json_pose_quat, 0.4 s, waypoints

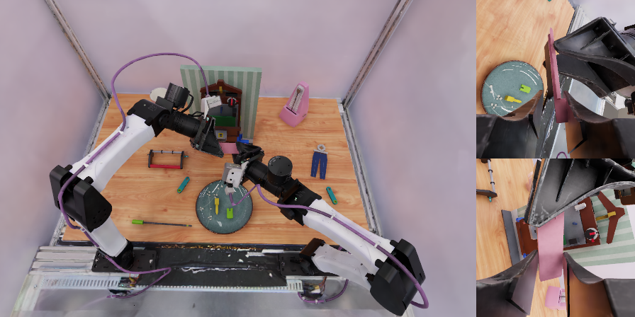R 283 -52 276, 62 77 -12, 46 -23 86, 31. L 276 -2 280, -8 -88 -46, -66 -30 69, 26. Camera -120 -49 917, 50 -1 -86, 1 -100 2
{"right": {"position": [0.283, -0.052, 0.276], "rotation": [0.050, 0.423, 0.619, 0.660], "gripper": 0.031}, "left": {"position": [0.276, -0.002, 0.280], "rotation": [0.495, 0.793, -0.322, 0.152], "gripper": 0.026}}

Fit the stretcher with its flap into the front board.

{"right": {"position": [0.289, -0.064, 0.257], "rotation": [0.072, 0.455, 0.627, 0.629], "gripper": 0.000}, "left": {"position": [0.282, 0.003, 0.275], "rotation": [0.487, 0.800, -0.313, 0.156]}}
